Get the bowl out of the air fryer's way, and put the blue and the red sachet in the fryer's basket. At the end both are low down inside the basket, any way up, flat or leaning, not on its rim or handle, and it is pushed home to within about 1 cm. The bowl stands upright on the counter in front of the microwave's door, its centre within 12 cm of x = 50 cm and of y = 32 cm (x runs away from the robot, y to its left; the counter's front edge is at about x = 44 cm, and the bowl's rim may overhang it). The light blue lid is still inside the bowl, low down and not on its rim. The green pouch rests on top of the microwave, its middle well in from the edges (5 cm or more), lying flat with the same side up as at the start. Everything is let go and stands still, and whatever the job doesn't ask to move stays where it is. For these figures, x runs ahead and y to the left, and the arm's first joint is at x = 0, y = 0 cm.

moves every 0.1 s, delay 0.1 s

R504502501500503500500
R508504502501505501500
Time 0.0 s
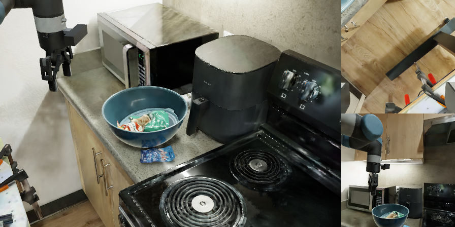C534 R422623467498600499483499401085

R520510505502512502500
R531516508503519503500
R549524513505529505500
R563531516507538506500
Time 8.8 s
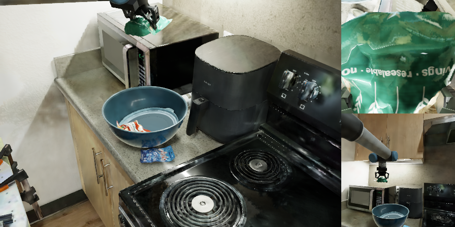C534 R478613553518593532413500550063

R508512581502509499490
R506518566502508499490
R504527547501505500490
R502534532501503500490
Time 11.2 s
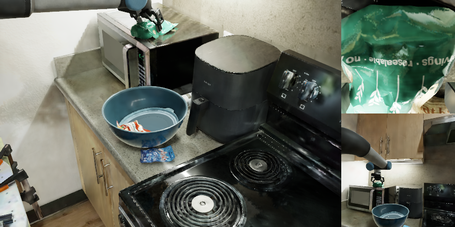C534 R480625580523592532419500559085

hold
R499494498
R497488496
R493472490
R489456485
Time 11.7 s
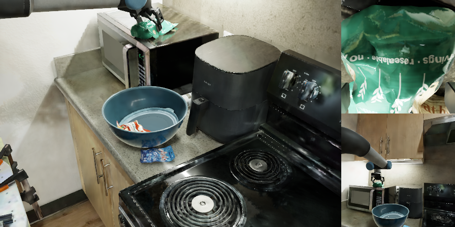C534 R480623579523592532419500559085

R486451472
R483450461
R482465442
R482480426
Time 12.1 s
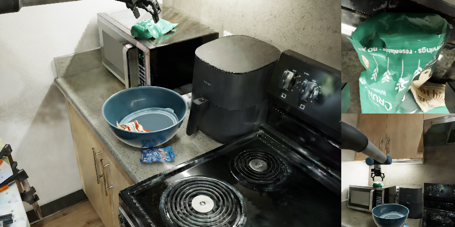C534 R477613573523592532419500559085

R481494412
R481503404
R482509399
R483513397499501501500
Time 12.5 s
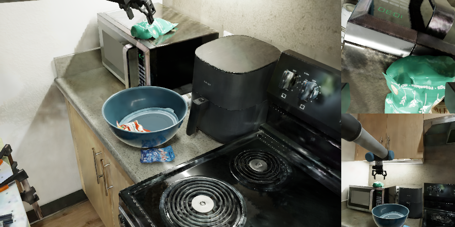C534 R473609550523592532419500559085

R488519397499502503500
R493524397499503505500
R503532400499505509465
R512539403499507511465
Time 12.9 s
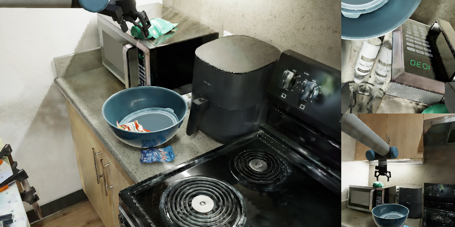C534 R471613525521593531420498560085

R523547409499509515465
R531553414499510518490
R538557419499512520480
R542561423498512521494
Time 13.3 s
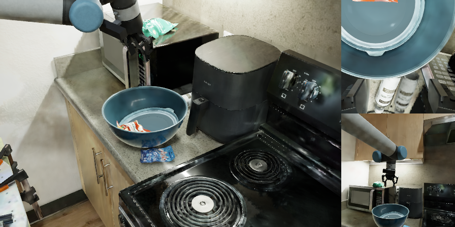C534 R477624503512595529426489566050

R545562426498513522500
R547562427498513522500
R545559432498513521500
R542555437499512520500
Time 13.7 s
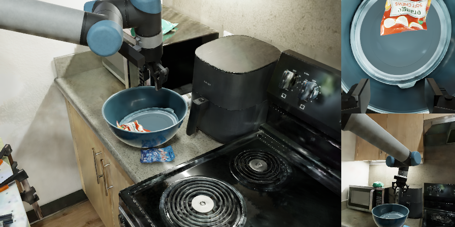C534 R488639486498596526436478574050

R536548446499510517500
R531541454499509514500
R523531465499506511500
R517524474499505508500
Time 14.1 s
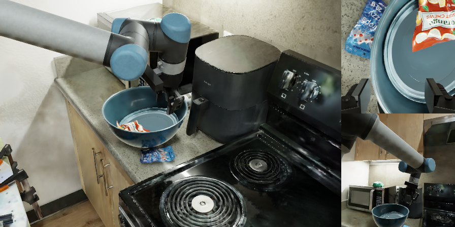C534 R496649473487596526446471579050

R511516484500503505500
R507510491500502503500
R504506495
R502504498
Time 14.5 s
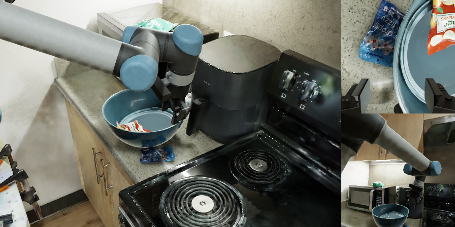C534 R499652469484595526449469580050

R501503499
R501503500
R501503500
R501502500
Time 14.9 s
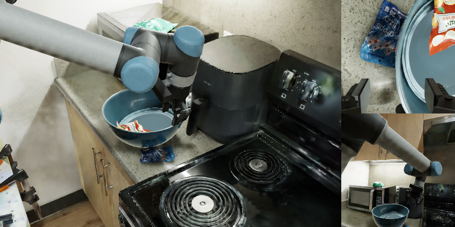C534 R499653469484595527450469581050

hold
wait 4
R499504502
R498509503
R495522507
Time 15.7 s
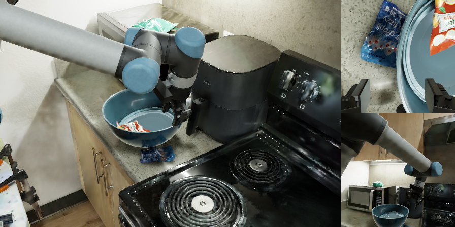C534 R499654469484595527450469581050

R493535510
R491544513
R490549515
R489548515
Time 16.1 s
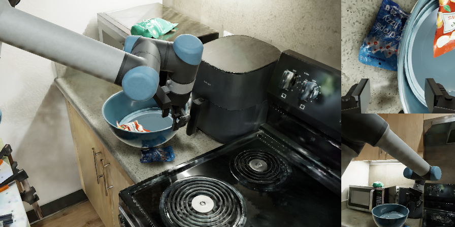C534 R498661471484595527450469581050

R490546514
R491537512
R492530510
R494520507
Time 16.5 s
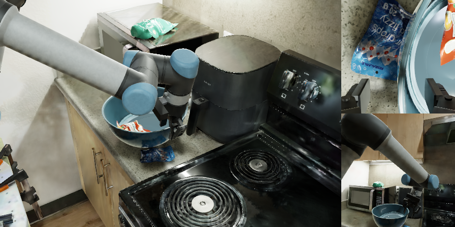C534 R497670473484595527450469581050

R495513505
R496507504500499501460
R497504503500499501460
R497502503500499501460
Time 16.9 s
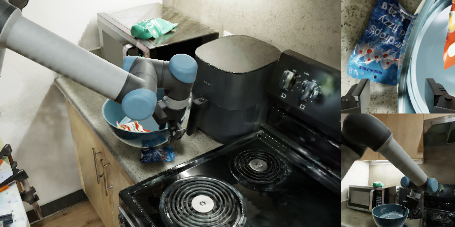C534 R496674474484595527450469581050

R498501503
R499501502500499500464
R499500501500500500479
R500500500500500500490
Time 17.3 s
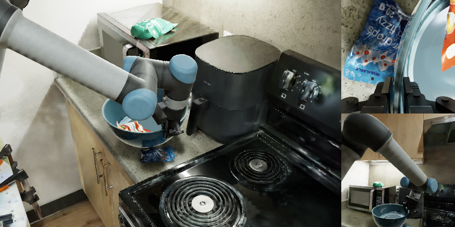C534 R495674475483595527450469581010

R500499499500500500490
R500492499500500500494
R500485499500500500494
R501480499500500500494
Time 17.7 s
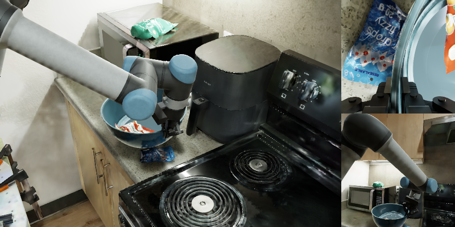C534 R495674475483595526450468580006

R502477499
R502480499
R502485499
R503489499
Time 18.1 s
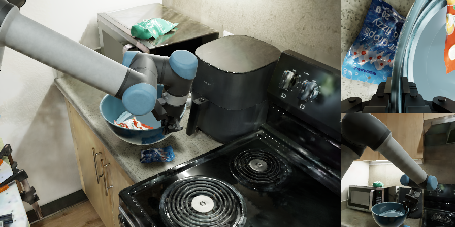C534 R495670475482595526450468580006

R503492499
R503493499
R503494499
R502495499
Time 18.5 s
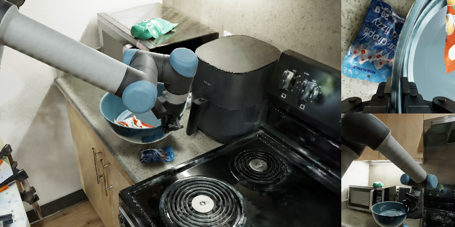C534 R495669475482595526450468580006

R502496499
R501498500
hold
hold
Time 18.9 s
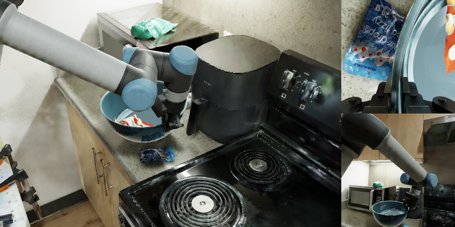C534 R495668475483595526450469580006

R493501498
R486501497
R466500492
R447500489
R428500489
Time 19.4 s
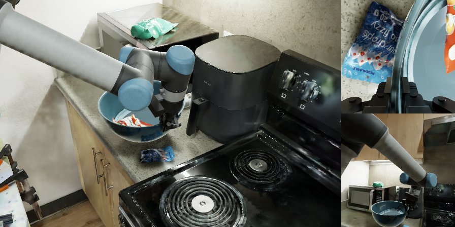C534 R492668474483595526450469580006

R415500491
R409501505
R408502519
R413503538
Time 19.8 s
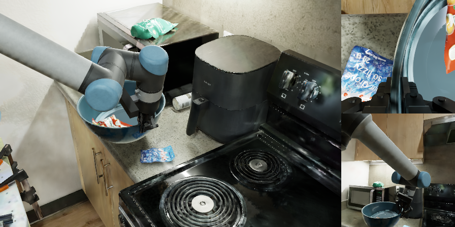C534 R471667473483595526450469581006

R418503553
R425503565
R430503573
R434503578
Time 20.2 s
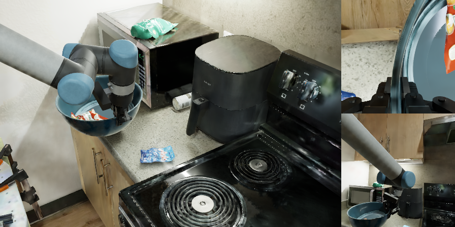C534 R455667483484595526450469581006

R437503582
R441503584
R444503586
R453505585
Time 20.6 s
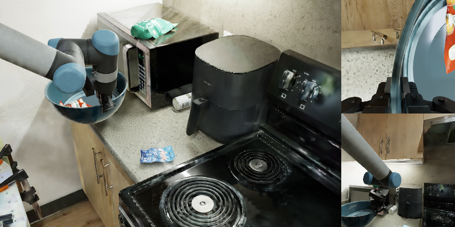C534 R439667505484595526450469581006

R461507585
R472509582
R481511580
R488514569
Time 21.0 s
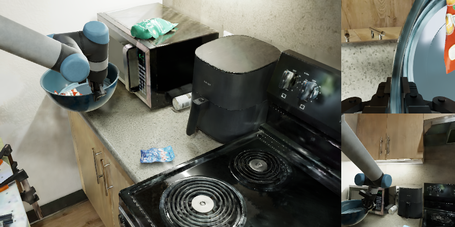C534 R430668525483595526450469581006

R492516558
R494518541
R496520526
R497516515
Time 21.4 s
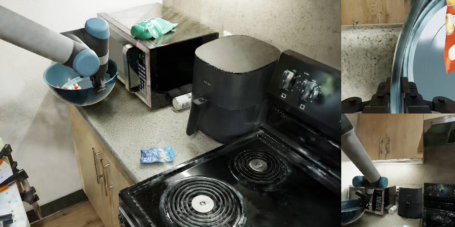C534 R429671537483595526450469581006

R498512508
R498508505
R498505503
R498503502500500500540
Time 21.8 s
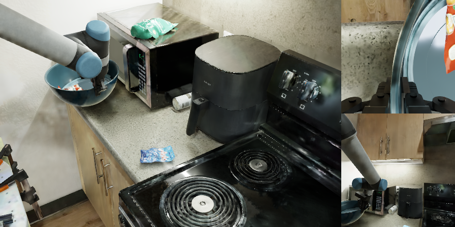C534 R429674539483595526450469581006

R498501501500500500540
R499500500500500500540
R499499500500500500540
R499499499500500500532
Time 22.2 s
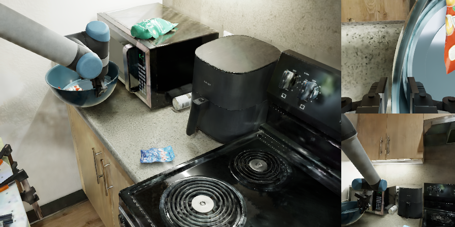C534 R429674540483595527450469580033

R499499499499500500517
hold
hold
hold
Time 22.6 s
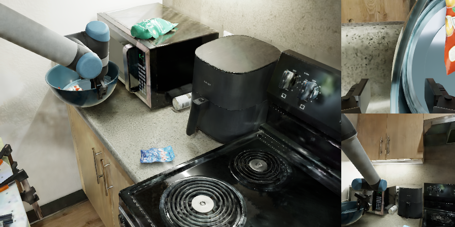C534 R428674540483595526450469581050

hold
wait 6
R502494498
R503488496
R506472491
